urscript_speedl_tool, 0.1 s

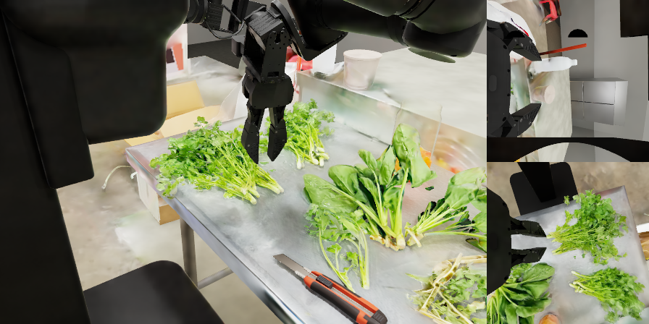R 40 382 725, -3 99 11, 95 -1 32, 29. L 145 205 1170, 87 27 42, 43 0 -90, 108. Camera 496, 0 48 88, 100 0 0

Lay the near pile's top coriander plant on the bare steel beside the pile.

speedl(in_tool([-0.028, -0.039, 0.052, 0.01, -0.19, 0.00]), a=5) # right
rq_move(189) # right
speedl(in_tool([0.000, 0.000, 0.000, 0.00, 0.00, 0.00]), a=5) # left
rq_move(0) # left
